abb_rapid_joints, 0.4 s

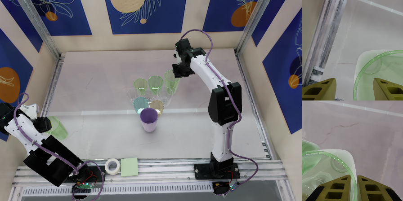R joints 17 117 106 -57 1 9, 462 -164 135, 36 10 -93, 17 -98 -4, 6. L joints 52 70 55 -57 12 32, 183 482 131, 35 11 -93, 33 -94 1, 40. Camera -177 -15 948, 51 0 -86, -2 -100 -2
T_ROB_R: MoveAbsJ [17.4,117.2,106.0,-56.9,1.1,8.5], vmax, fine, tool0;
T_ROB_R: g_MoveTo 5.8;
T_ROB_L: MoveAbsJ [52.5,69.8,54.7,-57.0,12.3,31.9], vmax, fine, tool0;
T_ROB_L: g_MoveTo 40.1;

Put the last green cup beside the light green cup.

T_ROB_R: MoveAbsJ [17.5,117.3,106.6,-57.5,1.8,9.0], vmax, fine, tool0;
T_ROB_R: g_MoveTo 24.7;
T_ROB_L: MoveAbsJ [52.4,69.8,54.7,-57.0,12.3,31.8], vmax, fine, tool0;
T_ROB_L: g_MoveTo 0.0;
